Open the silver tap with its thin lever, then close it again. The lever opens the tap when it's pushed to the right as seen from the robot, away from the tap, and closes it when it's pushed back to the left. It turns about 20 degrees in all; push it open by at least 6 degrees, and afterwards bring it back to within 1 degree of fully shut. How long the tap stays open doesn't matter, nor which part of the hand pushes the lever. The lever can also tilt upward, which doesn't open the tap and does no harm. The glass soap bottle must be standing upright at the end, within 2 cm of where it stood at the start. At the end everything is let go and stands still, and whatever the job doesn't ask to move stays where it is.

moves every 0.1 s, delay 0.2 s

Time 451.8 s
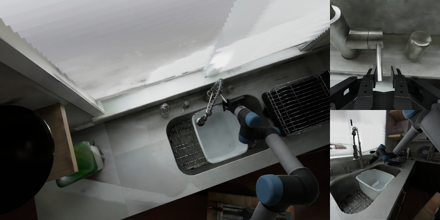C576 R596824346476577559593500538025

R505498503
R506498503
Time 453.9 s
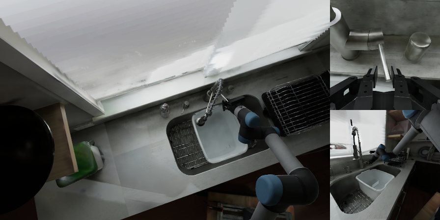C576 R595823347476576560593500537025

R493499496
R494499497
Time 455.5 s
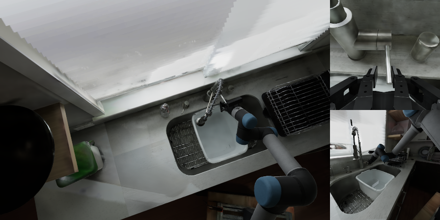C576 R591823345476577560593499537025

R496499498
R497499498
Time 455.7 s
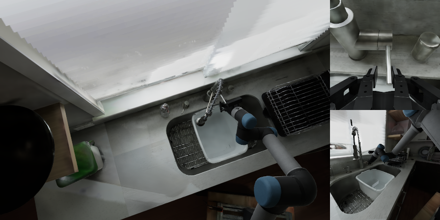C576 R591823345476577560593499537025

R497499498
R498499499
R498500499
R497500499
R497499499
R498500499
R498500499
R498500499
R498500499
R498500499
R500499498499499500540
R503497498499499500540
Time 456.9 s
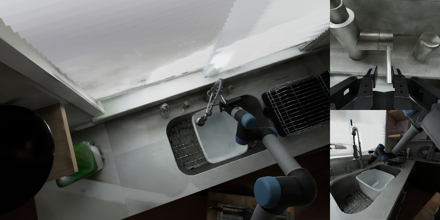C576 R591823345476576560593499537025

R505493495500499501540
R507489493500500501540
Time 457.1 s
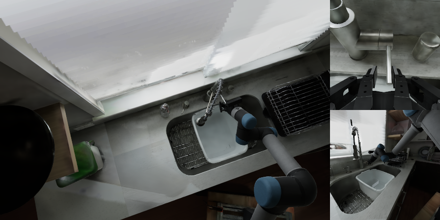C576 R591823344476577559593500538038

R507487491500500500536
R507487491500500499524
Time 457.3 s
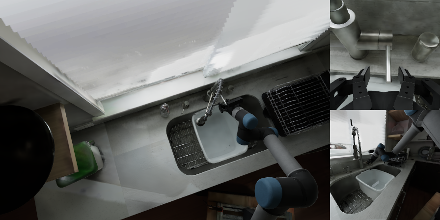C576 R592821343475576560592500538061

R508488491500500500513
R509488490
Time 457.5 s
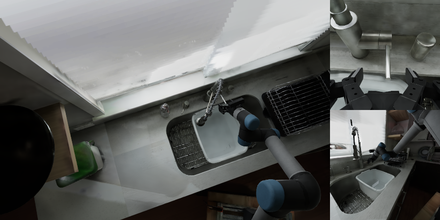C576 R593819342475577559592500538083

R507491494
R506492494
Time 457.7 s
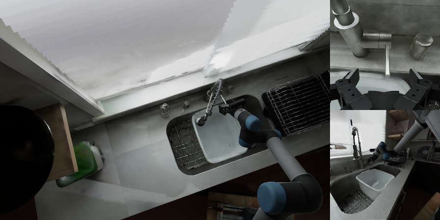C576 R594816340475576559592501538085

R506491493
R507487490
